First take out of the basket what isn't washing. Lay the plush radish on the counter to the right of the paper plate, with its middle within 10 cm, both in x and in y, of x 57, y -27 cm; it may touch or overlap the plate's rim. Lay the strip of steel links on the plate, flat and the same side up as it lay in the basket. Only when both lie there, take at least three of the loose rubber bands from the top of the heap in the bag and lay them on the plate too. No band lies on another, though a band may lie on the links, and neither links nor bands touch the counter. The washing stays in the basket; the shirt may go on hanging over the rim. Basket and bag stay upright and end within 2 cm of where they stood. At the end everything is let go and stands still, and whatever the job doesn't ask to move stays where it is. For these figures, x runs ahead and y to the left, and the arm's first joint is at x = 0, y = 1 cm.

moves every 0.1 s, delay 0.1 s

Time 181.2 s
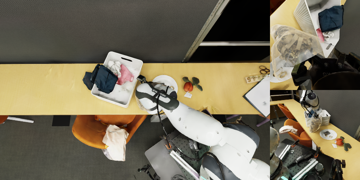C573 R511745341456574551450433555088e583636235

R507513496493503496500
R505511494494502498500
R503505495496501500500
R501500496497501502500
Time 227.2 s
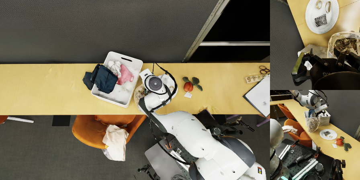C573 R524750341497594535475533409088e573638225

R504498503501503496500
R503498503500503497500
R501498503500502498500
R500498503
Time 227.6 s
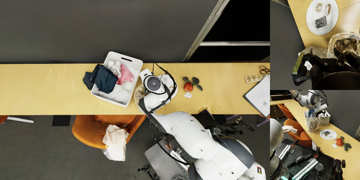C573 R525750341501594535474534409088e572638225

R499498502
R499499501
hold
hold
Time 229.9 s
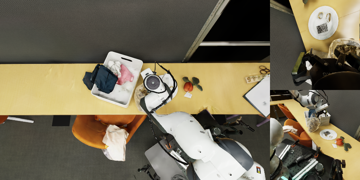C573 R532751342509594534474535410088e572639224

R505501490
R505501491
R503500493
R501499496
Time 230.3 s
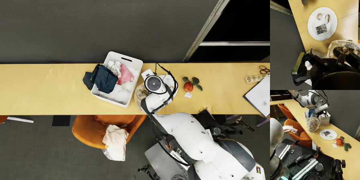C573 R533751340509594533474535410088e572638223

R499498499
R497497502
R497498503
R497499503
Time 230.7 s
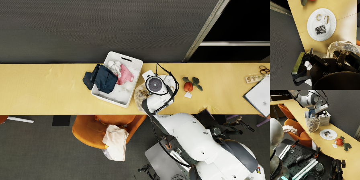C573 R534751339508594533475534410088e573637223

R497499502
R498500502
R498500502
R498500502
R498500502
R499500502
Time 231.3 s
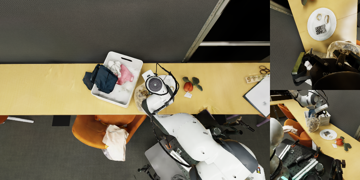C573 R533751339508594534475534409088e573636223

R500501502
R500501502
R501502501
hold
hold
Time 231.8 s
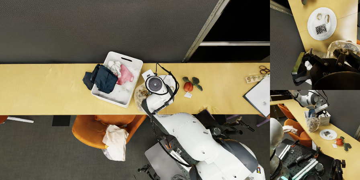C573 R533750340507594534475534409088e573637223

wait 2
R499499499
R499497498
R498496495499501500500
R496495492498501501500
R494496488496502503500
R492497484495502505500
R490500484495503506500
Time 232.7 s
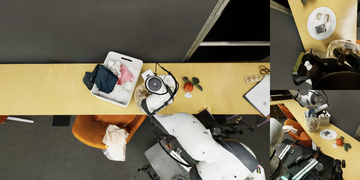C573 R532750339507594533475534409088e573636223

R491503486496504506500
R494503488497504505500
R495505491498504504500
R496506493500504504500
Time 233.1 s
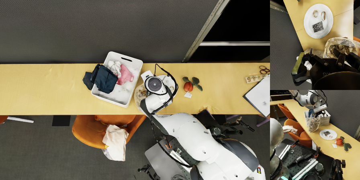C573 R529751337504595530472530409088e574636223

R497507494501504504500
R498509496503504503500
R499511498504504503500
R500511498504504502500
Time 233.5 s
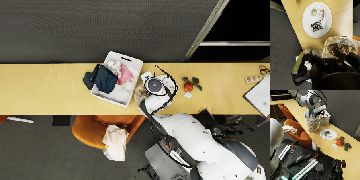C573 R528753336502595531471530409088e573636223

R500508498504504502500
R500505498503504501500
R500503497502503501500
R500501497502503501500
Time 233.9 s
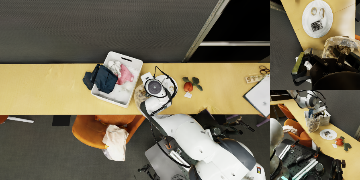C573 R527755336502595533470532410088e572637223

R501501497502503501500
R501501497501503501500
R502501498
hold
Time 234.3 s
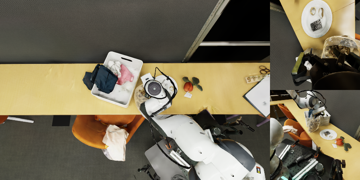C573 R527755335502594533467532411088e572637222

hold
hold
hold
hold
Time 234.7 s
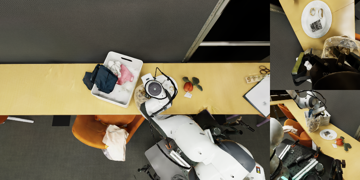C573 R528755335502594534466532412088e572637222

hold
R498501502503498500500
R498502505507496500500
R498503506509495500500
R499504506510494499500
R500503503507495498500
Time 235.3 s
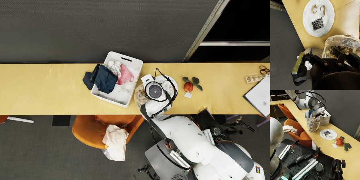C573 R527755337500592540468537413088e571638221

R501502502504496498500
R502499502505497497500
R503497504506498496500
R503497504508499494500
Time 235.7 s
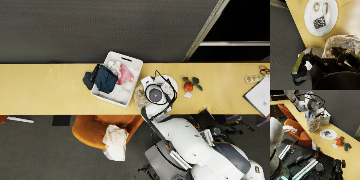C573 R526756338499589545470542415088e569639220

R503497504509500494500
R501499502507500495500
R501501502505499496500
R502501502503499497500
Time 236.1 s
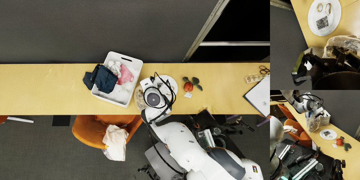C573 R527755338503586551471549418088e566641216

R503500502
R504499502
R504498502500499499500
R503496502499500499500
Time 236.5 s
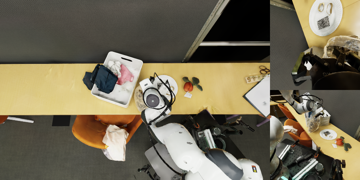C573 R527754339503585553472551419088e564642215

R502494502
R502492501497500499500
R501491501496501499500
R500489500496501499500
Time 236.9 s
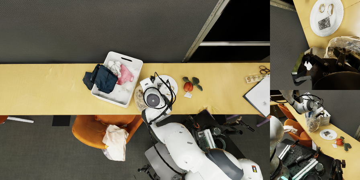C573 R528754340504585553472552419088e565642215

R500487500495501499500
R500489499496501499500
R500490499496500499500
R500492499497500499500
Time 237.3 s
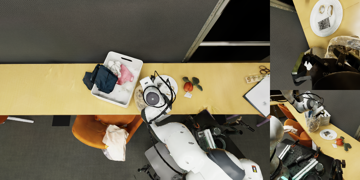C573 R528752340505586551471551419088e565641215

R500494499497500500500
R500495499
R500495499
R500495499
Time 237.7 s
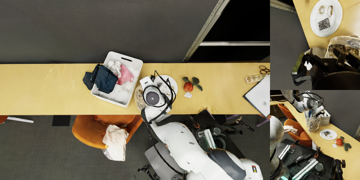C573 R528752340505586551472550418088e566641215

R499496500
R499498500
hold
R499502499
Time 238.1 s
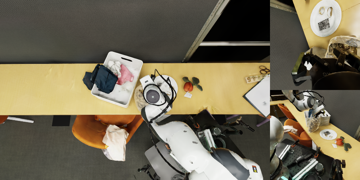C573 R528750340505587549471549417088e567639216

R499503499
R499502499
R499502500
hold
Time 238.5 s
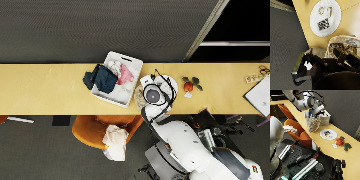C573 R528750339505587549471548417088e567639216

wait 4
R500499501
R501496500
R501493500500501499500
R501490500
R501487499
R502485498500502499500
R502483497501502498500
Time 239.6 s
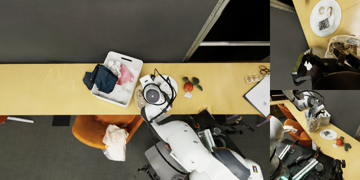C573 R528750340505587549471548417088e567639216

R502481496501503498500
R502481495502503498500
R502481495502503498500
R503481495502503498500
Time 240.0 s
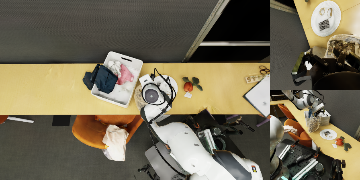C573 R527746339507587550471549418088e567638214

R503482495502503498500
R504485496
R504489496
R504491497
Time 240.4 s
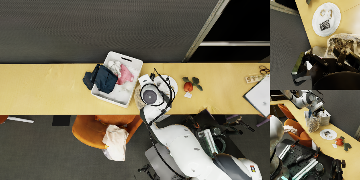C573 R527743339509586551470551419088e567638212

R504493497
R504494496
R504494496
R503494496
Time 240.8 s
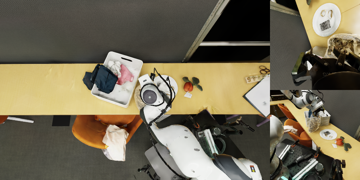C573 R528742339510585551470552420088e567637211

R502496496
R502498497
R501500498
hold
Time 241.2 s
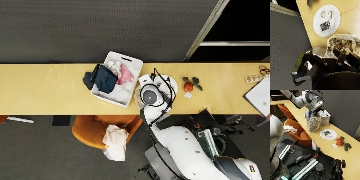C573 R528741338511585551469552420088e567637210

hold
hold
hold
hold
R498500498499500501460
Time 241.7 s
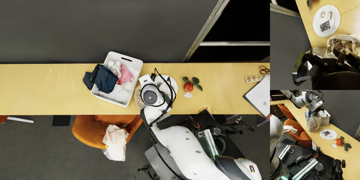C573 R528741338511585551469552420088e567636210

R497498495498500501460
R496497492497499501460
R496496490497499502460
R496496489496499502460
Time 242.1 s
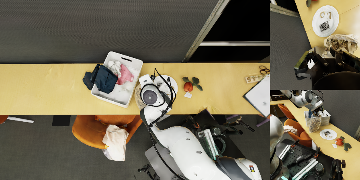C573 R528740337510586550469551420059e568636210

R496496488496499502460
R495496488497499502460
R494495488498499501466
R495492489498499501473
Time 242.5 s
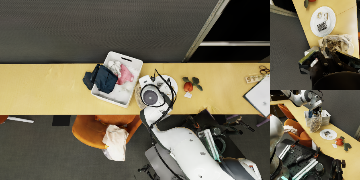C573 R527739334509587548468548418027e570634209

R496490490497499501473
R498482492497499501473
R499474494497499501490
R500464497496499501490
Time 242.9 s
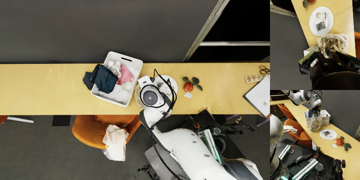C573 R526736331508589546468546417027e572631208

R500457498494499502490
R499452500493499502490
R498449501493498502490
R497462501495498501490
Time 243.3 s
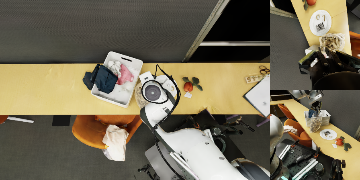C573 R526725330507591541466541415027e578626207

R497477502497497501490
R497491503
R498498504
R498500505
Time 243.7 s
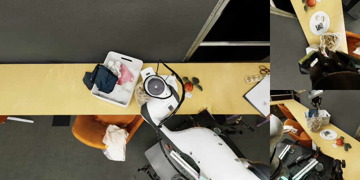C573 R526718330504593538465537414027e582623208

R498500505
R498500505
R497500504
R497500504
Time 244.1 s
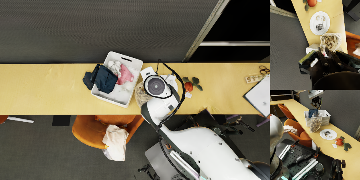C573 R526718330504593538467537413027e582623208

R497501503
R498501502
R499501501
hold
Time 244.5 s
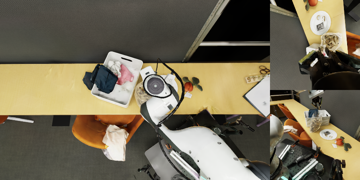C573 R526718331505592538468537413027e582623208

hold
hold
hold
R513500507499502500490
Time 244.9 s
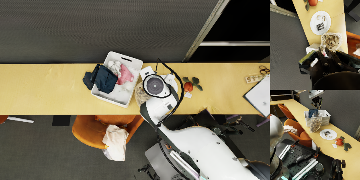C573 R526718331505592538468538413027e581624208

R526501515
R537501522499503499490
R531500518
R531500518499502500490
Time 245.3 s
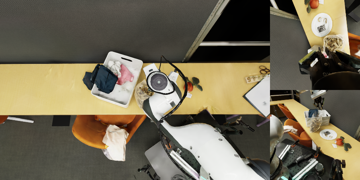C573 R532718335506593537466537414027e582624210

R531501517498501500490
R536501519498501500490
R528501515
R529501515498501501490
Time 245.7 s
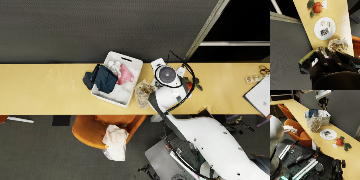C573 R541718341508593536464536414027e584624213

R529500516498501501490
R533500519498502501490
R526500515
R527503516498501500490
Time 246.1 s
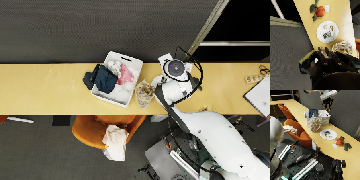C573 R553719347509594534462535414027e586624217

R528506517498501500490
R532509521498502500490
R525508517
R523516517498502499490
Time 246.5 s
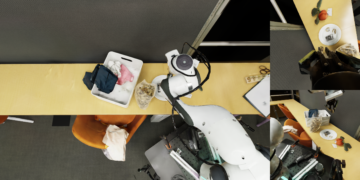C573 R563720352509594532460533414027e587625221

R521524516498502499490
R522531517497503499490
R519540516498503499490
R513545514498503499490
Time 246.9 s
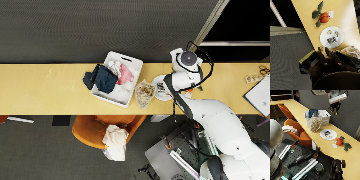C573 R569725356510595529458531415027e587627226

R507548511499503499490
R502535510
R499535509
R497537508501501499490
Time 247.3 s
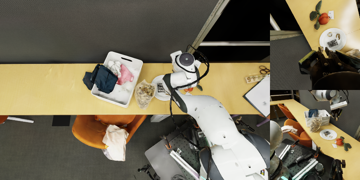C573 R573740358512596525455527415027e584634232

R496542506
R497533506
R498535507502502499490
R498537507
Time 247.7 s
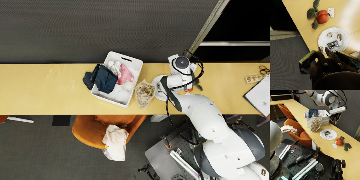C573 R573751358513596523454526415027e581639236

R497541507502503500490
R498546507502502500490
R498548507502502500490
R498541507503502500490
